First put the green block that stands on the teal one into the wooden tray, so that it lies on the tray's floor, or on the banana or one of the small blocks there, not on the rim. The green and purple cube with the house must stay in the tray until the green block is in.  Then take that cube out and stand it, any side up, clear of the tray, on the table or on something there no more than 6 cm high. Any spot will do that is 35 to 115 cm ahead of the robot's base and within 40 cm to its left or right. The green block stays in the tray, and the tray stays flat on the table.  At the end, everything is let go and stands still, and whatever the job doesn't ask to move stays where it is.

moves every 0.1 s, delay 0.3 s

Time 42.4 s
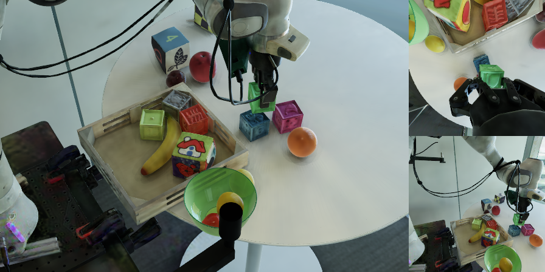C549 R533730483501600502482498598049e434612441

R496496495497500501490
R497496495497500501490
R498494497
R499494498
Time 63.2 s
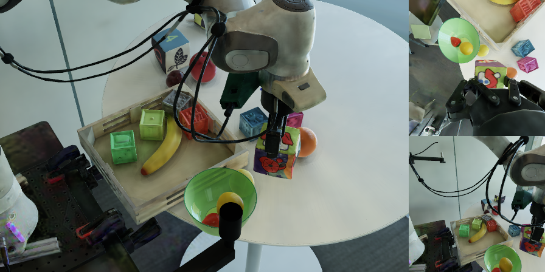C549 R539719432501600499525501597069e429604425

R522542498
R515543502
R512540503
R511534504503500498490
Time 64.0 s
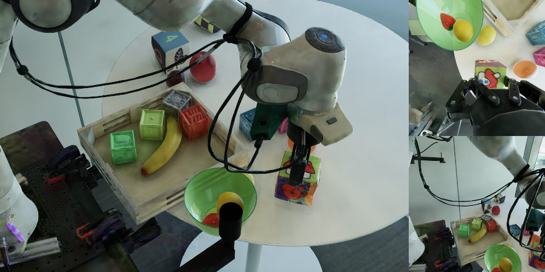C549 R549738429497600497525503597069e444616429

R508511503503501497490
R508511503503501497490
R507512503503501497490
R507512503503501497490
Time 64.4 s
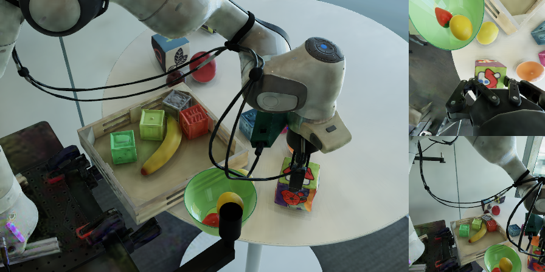C549 R549742429497600497525503597069e446618430

R507512503503501497490
R507509503503501497490
R507506503503501497490
R507503503503501497490
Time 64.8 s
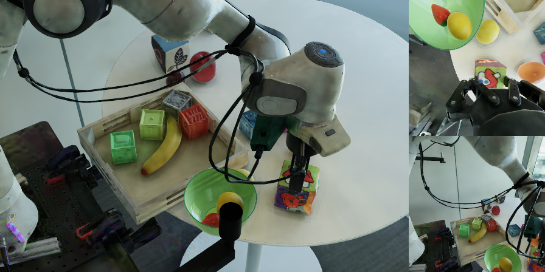C549 R549745429497600497525503597069e447619430

R507502503503501497490
R505502501503501498490
R503502500
R502502500
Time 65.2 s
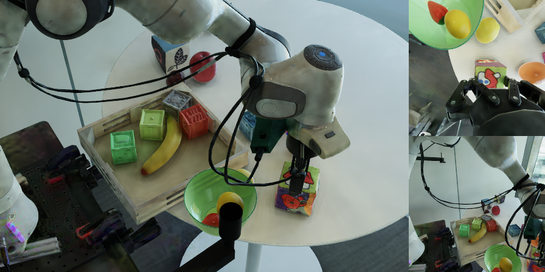C549 R550746429499600499525501597069e448619430

hold
hold
hold
hold
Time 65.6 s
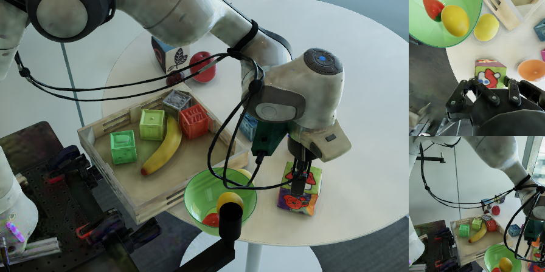C549 R551746429500600501526500597069e448620429

hold
R499499500500500500519
R499499500500500500519
R499498500500500500519
R499497500500500500513
R499485500500500500505
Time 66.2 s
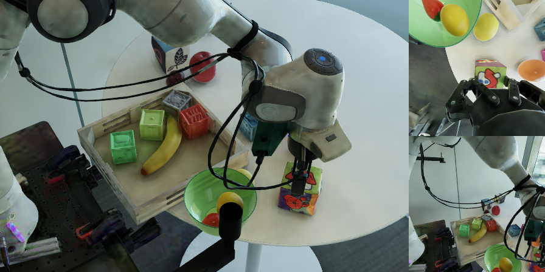C549 R551746430500600501526500597075e448620429

R499473500
R497458500
R492446499
R484439496
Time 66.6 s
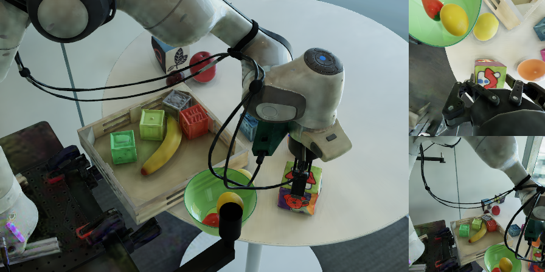C549 R552745430501600501526499597088e448619429

R478438494
R478454494497500502500
R479472494497501502500
R480488494497501503500
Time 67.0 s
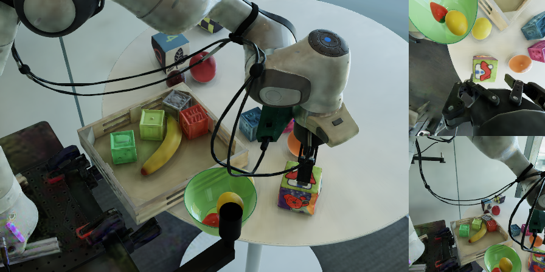C549 R553731431502600503525497597088e444615428

R481497494497502503500
R483499493497502503500
R484497493497502503500
R487495495498501502500
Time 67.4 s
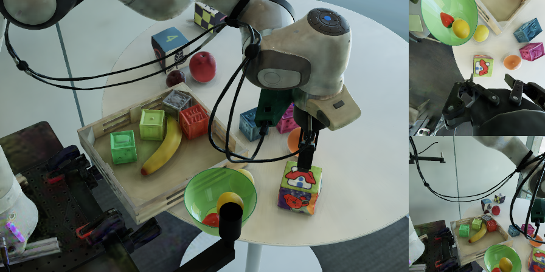C549 R552725431502600503524497597088e440611427

R491494498
R494494499
R497497500
hold
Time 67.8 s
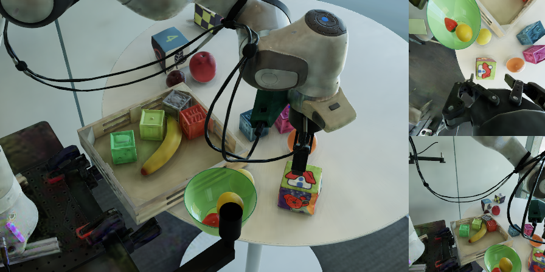C549 R549725429500600500525500597088e439610427

R501502500
R502502500
R503502500
R503502500
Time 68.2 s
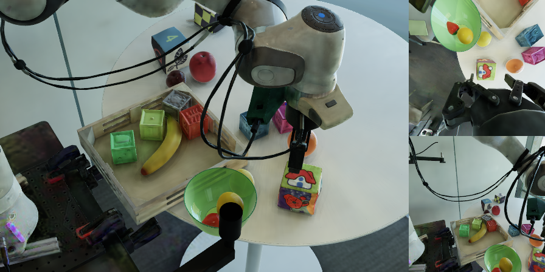C549 R547724429500600501525499597088e437609427

R503502500
R503502500
R503501500
R503501500
R503502500
R503501500
R503501500
R503501500
R504500500
R503500500
R503500500
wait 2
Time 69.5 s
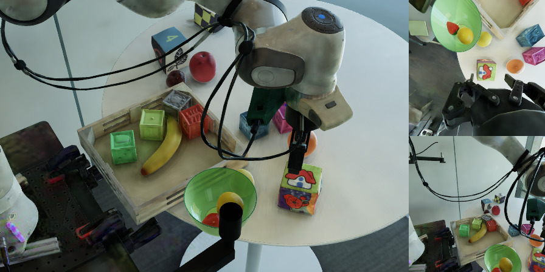C549 R547724429500600500525500597088e438609427

hold
hold
hold
hold
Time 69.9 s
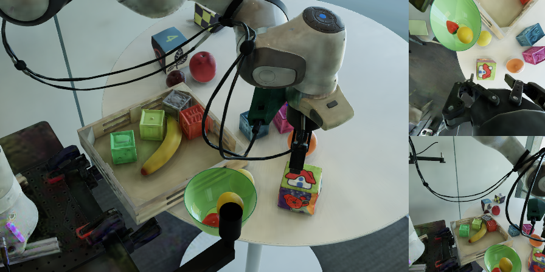C549 R548724429500600500525500597088e438610427

done
